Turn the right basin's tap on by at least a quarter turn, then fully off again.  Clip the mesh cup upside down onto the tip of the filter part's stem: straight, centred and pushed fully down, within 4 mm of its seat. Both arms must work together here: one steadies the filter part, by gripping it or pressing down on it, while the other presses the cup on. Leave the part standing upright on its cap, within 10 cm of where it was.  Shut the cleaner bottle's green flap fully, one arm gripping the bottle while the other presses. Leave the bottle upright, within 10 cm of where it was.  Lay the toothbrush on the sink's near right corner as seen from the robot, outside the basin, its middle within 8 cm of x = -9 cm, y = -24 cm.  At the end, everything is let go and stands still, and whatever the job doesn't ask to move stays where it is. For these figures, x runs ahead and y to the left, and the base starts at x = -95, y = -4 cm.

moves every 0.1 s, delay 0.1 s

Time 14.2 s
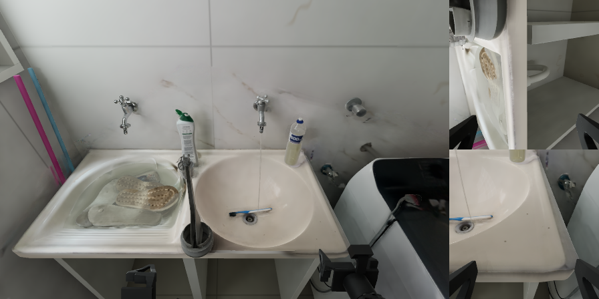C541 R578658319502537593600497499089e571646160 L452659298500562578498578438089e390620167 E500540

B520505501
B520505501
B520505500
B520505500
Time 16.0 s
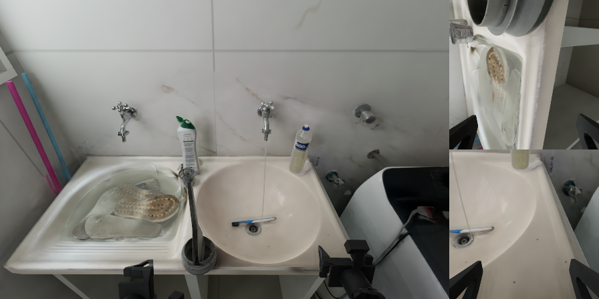C540 R574653328504537593600496497079e566646170 L450654308505561579508578438089e391621173 E500540

R480449539505505501500e487514548 L495484536503491473500
R477447542505504501500e488514555 L495483538503490471500
R477445543506504501500 L494482539504491472500
R479447544506505500500 L494483543503491471500
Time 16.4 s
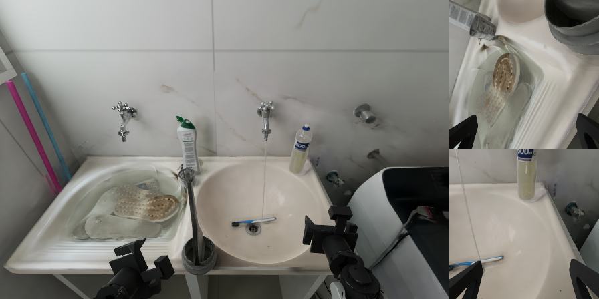C540 R565636342509533594600498491079e560651187 L448649321518555581543570443089e406633175 E500540

R477448544505505501500e481505563 L495485546502492471500
R472452547504505501500e483501566 L498489550502494472500
R485466532504504500500e495500545 L500492535502496483500
R484465535504504500500e490497548 L501495536501497483500
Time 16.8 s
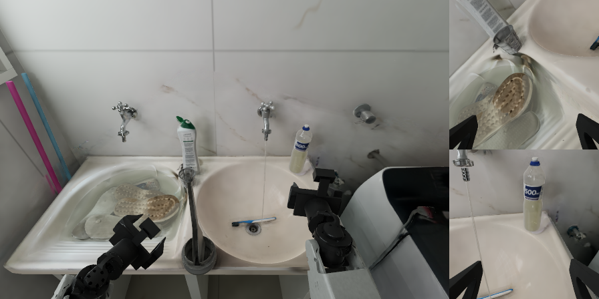C540 R557620357516527595599499484079e553653208 L446644338529544585571549450089e421644186 E500540

R490478522502502500500 L501497524500498487500
R483474531502503500500 L500503536499499485500
R489480521502503500500 L503500529500500489500
R480474532503503500500e496492542 L502503540499500486500
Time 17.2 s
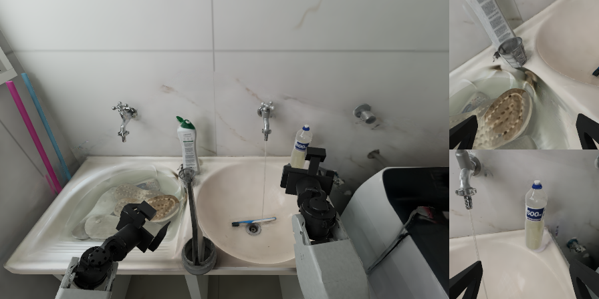C540 R554612367521525595598498479079e551653222 L447645349536539585580534450089e429649197 E500540

R488480521503503500500e509495531 L503500531500500489500
R484476534503504499500e502490544 L506507539499502488500
R493482525502504499500 L506505529499502492500
R484476535503504499500 L506511537498502490500
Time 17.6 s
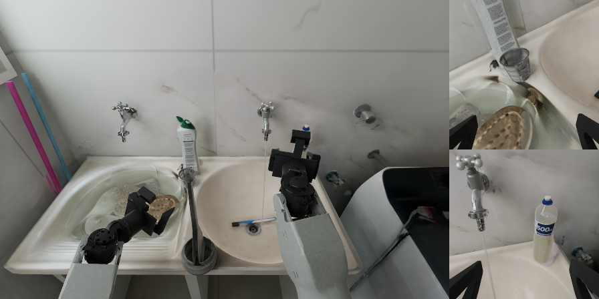C540 R548606377525523594597498474079e550650234 L448647362543534584583521449089e433651210 E500540

R486481523503502500500e499490530 L507504528500502493500
R479479534503503500500e496484540 L509510535498503491500
R479473544505506499500 L510509540499505489500
R480474552504508499500 L508512541498504489500
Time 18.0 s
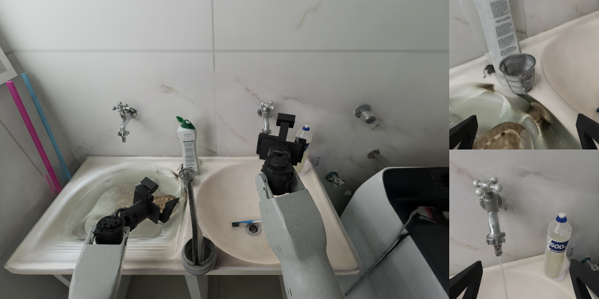C540 R541600388530520593595499470079e546646247 L449651374549530581583510446089e436651222 E500540

R473469548504506500500 L508505536499503492500
R474472536504504500500e483473539 L507502523500502495500
R483479528503504500500e492478531 L506501515500502496500
R490487520 L505501507
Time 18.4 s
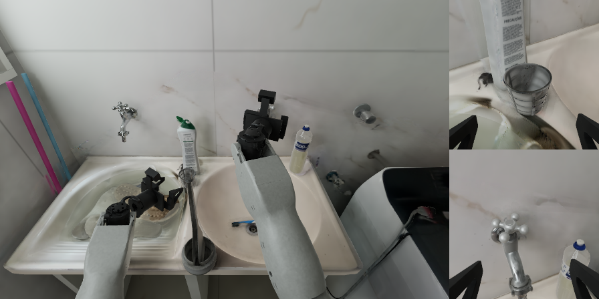C540 R532592405537516591593500462079e538636264 L451654386555526579582501443089e438650235 E500540

R499493513501502500500 L504502502
R500496506 L504500500
R501497502 L504500500
R501497501 L503500500
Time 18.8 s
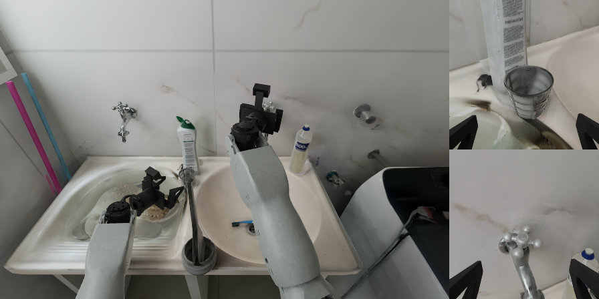C540 R531590409539515591592499461079e538633268 L451654387556526579582500442089e438650237 E500540

R501496501 L504500500
R501497500 L503500500
R502497500
R501497500
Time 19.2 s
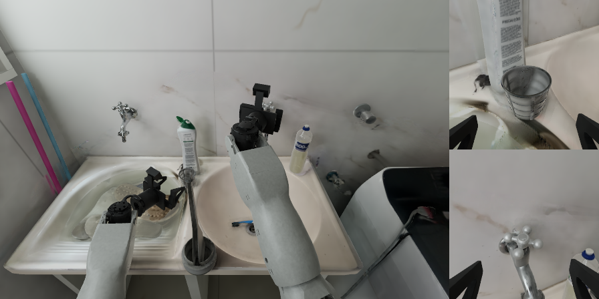C540 R531590409539515591592500461079e538633269 L452655387556526579581500442089e439650237 E500540

R501498500
R500498500
R501498500
R500498500
R500498500
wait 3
R503501512502506499500
R505503521503510498500
R502503520502507498500
R499499515501504499500
